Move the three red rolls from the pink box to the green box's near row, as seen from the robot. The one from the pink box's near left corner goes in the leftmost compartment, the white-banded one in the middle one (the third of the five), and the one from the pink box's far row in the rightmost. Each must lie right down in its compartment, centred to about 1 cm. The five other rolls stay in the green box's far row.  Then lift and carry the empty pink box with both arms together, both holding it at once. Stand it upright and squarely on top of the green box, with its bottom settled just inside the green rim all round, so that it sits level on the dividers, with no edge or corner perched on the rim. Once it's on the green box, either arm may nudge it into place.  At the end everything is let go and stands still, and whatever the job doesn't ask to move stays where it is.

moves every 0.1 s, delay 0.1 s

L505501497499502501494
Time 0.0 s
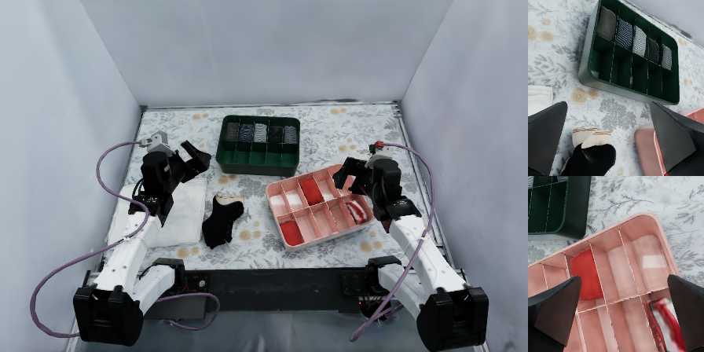C559 R563702375482551584594533500088 L445688385520537591584446504089

L510503495499505503494
L521505488497510506500
L529506484497515509500
L534507479496519513500
L536505477496521515500
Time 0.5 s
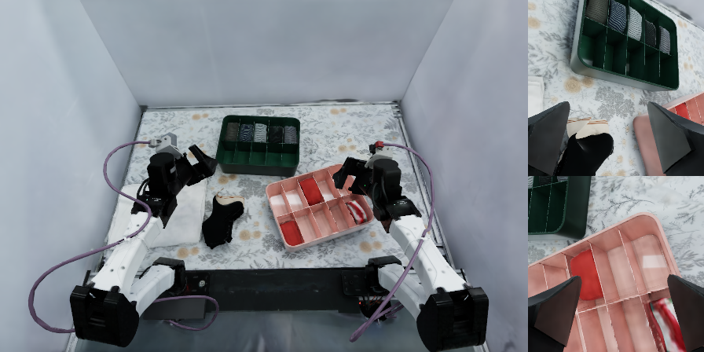C559 R563702375482551584594533500088 L455692379531544584587451494084

L536503478497522516500
L536500479497522516500
L533502481497522517500
L532504481497521517500
L531504481497521517500
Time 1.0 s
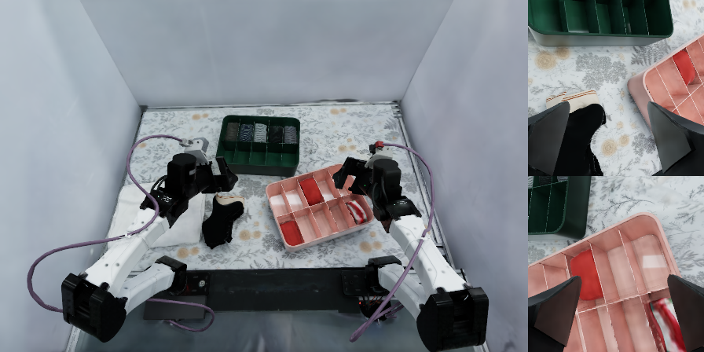C559 R563702375482551584594533500088 L471695370546556569589465470084

L531504481497522517500
L531503481497522517500
L530503482498522516500
L530503481498522516500
L530504481498522516500
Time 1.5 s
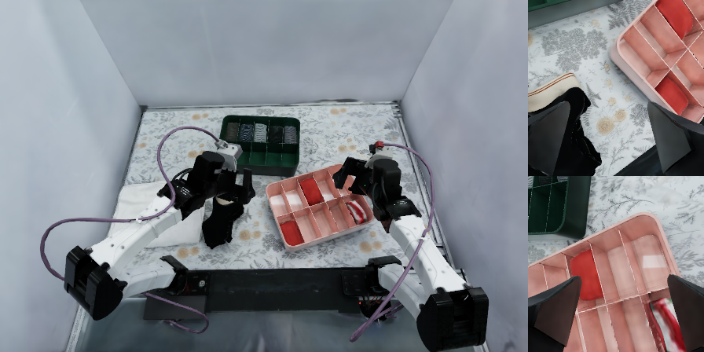C559 R563702375482551584594533500088 L483699362552568552583476450084

L530503482497522516500
L530504482497523515500
L530504481497523515500
L531505479497523515500
L532505478496524515500
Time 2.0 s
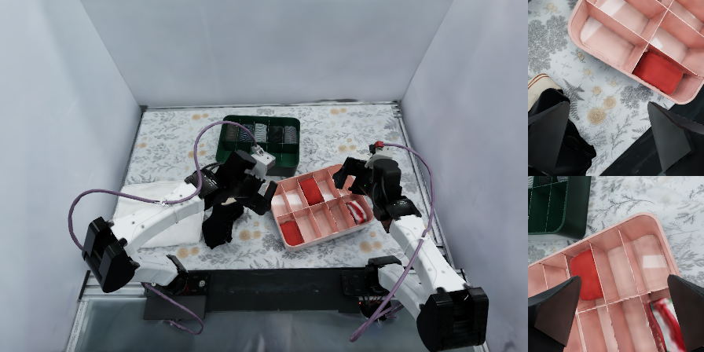C559 R563702375482551584594533500088 L498703353550581531567487427084

L532505478496524515500
L532505478495524515500
L532506475495524514500
L532506474494524514500
L528506475494523513500
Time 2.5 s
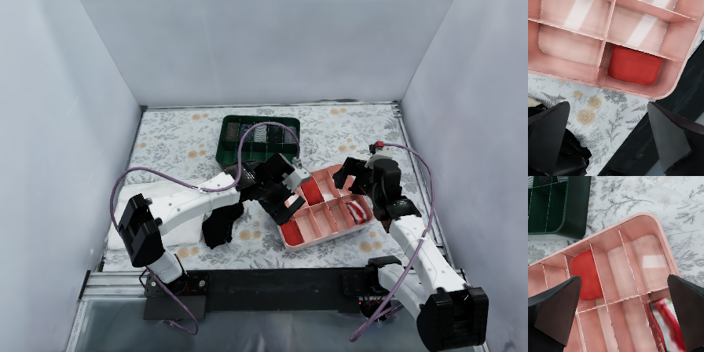C559 R563702375482551584594533500088 L512706346542590515549492413084

L521504479495519511500
L511508484496514508500
L505510487497511506500
L503510491497508504500
L505509493498507503500
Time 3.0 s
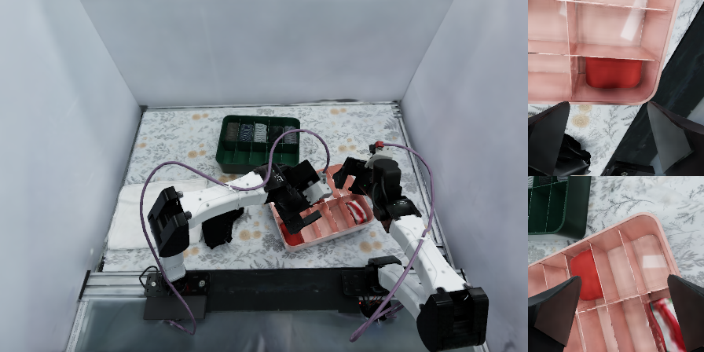C559 R563702375482551584594533500088 L518710341534594506537493407084

L506507494498507502500
L507505494499506501500
L507504495499506500500
L508504495499506500500
L508504496499506499500
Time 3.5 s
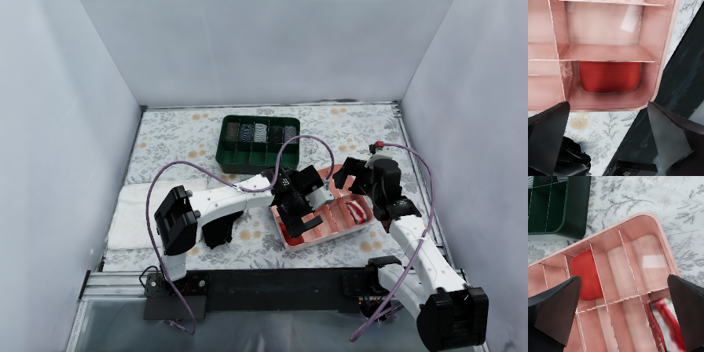C559 R563702375482551584594533500088 L518715339530595503534492406084

L508503497499505499500
L508500498500505498500
L507498498500504498500
L507498498500504498500
L507498498500504498500
L507498499500504498500
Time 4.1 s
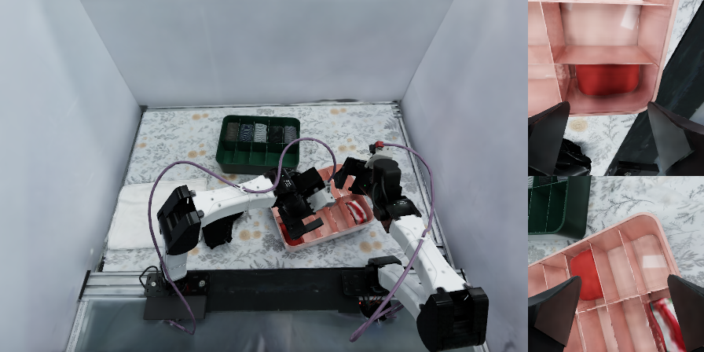C559 R563702375482551584594533500088 L519716339530596502532492406084

L506497499500503498500
L505497500
L503497500
L502498500
hold
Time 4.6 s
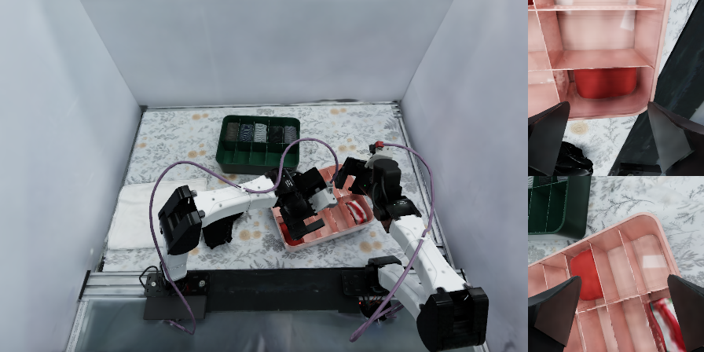C559 R563702375482551584594533500088 L520715338531595501529492405084

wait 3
L499505502
L499511503
L498521504500499500500
L496531503
L494538501499499502500
L494537500
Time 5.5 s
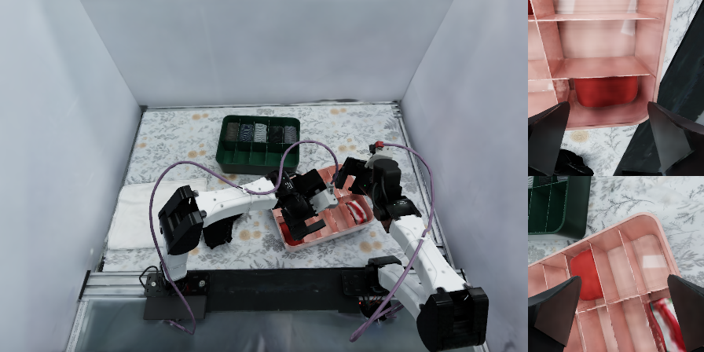C559 R563702375482551584594533500088 L521720339533595502529492405084

L496530501
L496526501
L496523501
L495522500
L494521500499499503500
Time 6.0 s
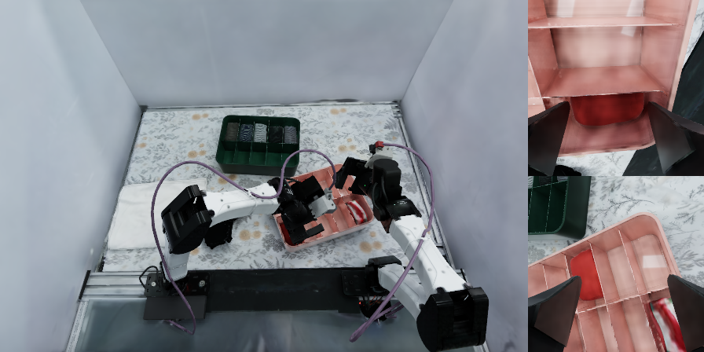C559 R563702375482551584594533500088 L522728339534594502529492405084

L493520499499499503500
L492519499499499503500
L490519498499499503494
L491518499499499503494
L492516499499499503495
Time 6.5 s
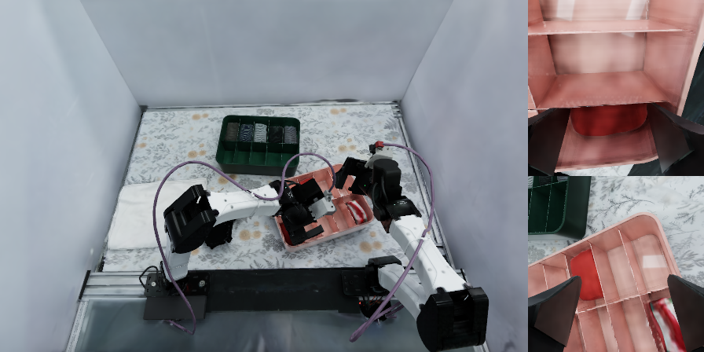C559 R563702375482551584594533500088 L522730339534594502529492405078

L492514499499499503500
L492513500499499503500
L492513500499499503500
L492513500499499503500
L493513499499499503500
L493512499
L494510500
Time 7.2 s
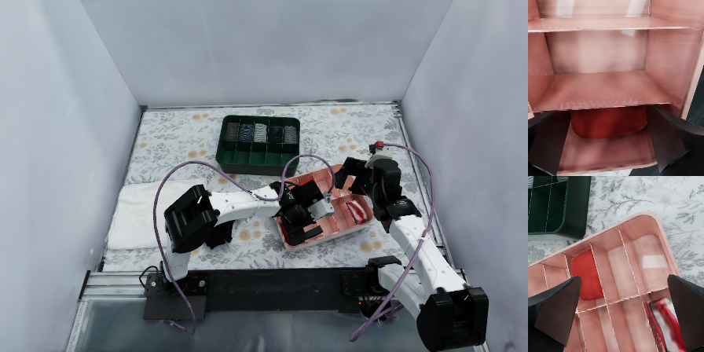C559 R563702375482551584594533500088 L522732339533594502529492405078

L494508500
L495506500
L496505500
L496504500
L497502500
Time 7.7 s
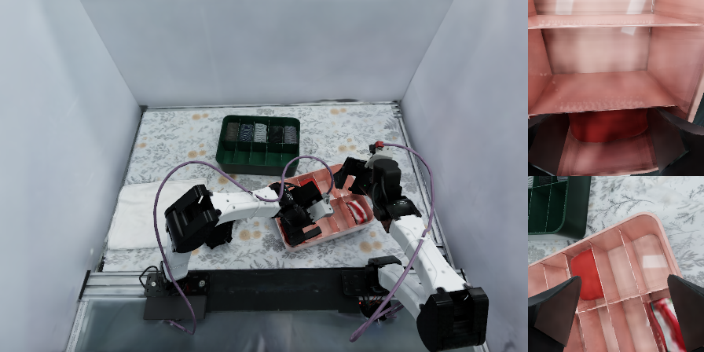C559 R563702375482551584594533500088 L521733339532595502530492405078

L497502500
L497501500
L498501500
L498501499
L498501499
L498500499
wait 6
R500500499500497499495 L499501499499500500487
R501500498500494498495 L499502499499500500488
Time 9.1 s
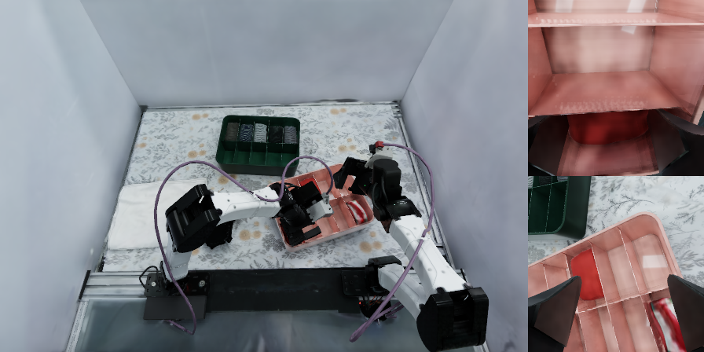C559 R563702375482551584594533500087 L521734339532595502530492405076

R502501495500488495500 L499502499500500500490
R502502493500482492500 L499502500500500500492
R500502491500476490500 L498495500500500500492
R498500490500471489500 L498487499500500500492
R497498490501469489500 L497475499
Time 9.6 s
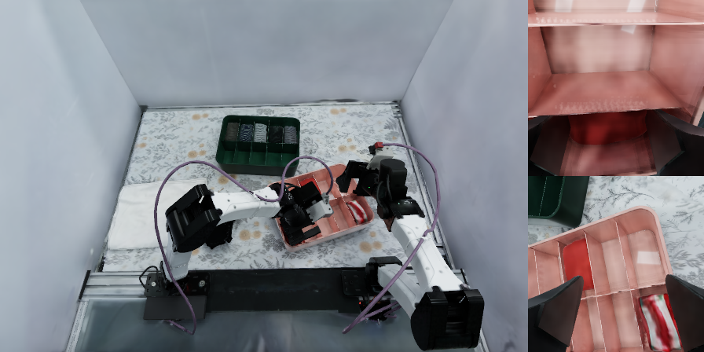C559 R566705373473554580595527514084 L521734339532595502530492405074

R496495490502467489500 L497462499
R494495489502466489500 L499447500
R494497488501466489500 L501435501
R494497490501474493500 L503442501501500496490
R495497489501474493500 L503438502502500495490
